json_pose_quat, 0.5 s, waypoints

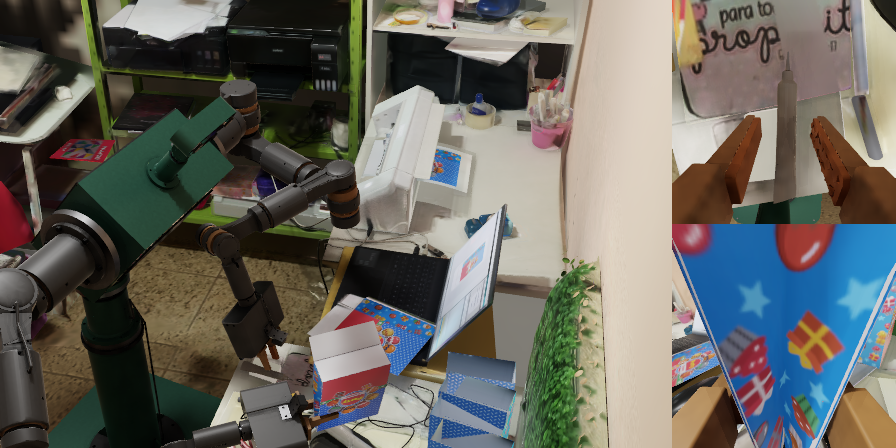R 641 -168 140, 73 68 1, 67 -72 -18, 23. L 443 -30 60, 30 0 -96, 1 -100 0, 26. Base. Camera 1088 -1112 1283, -34 74 -58, 91 42 0
{"right": {"position": [0.641, -0.168, 0.140], "rotation": [0.320, -0.676, -0.199, -0.633], "gripper": 0.023}, "left": {"position": [0.443, -0.030, 0.060], "rotation": [0.001, -0.989, -0.006, -0.149], "gripper": 0.026}, "base": [0.000, 0.000, 0.000]}

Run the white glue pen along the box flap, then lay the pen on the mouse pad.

{"right": {"gripper": 0.000}, "left": {"position": [0.445, -0.032, 0.027], "rotation": [0.001, -0.988, 0.001, -0.153], "gripper": 0.027}}
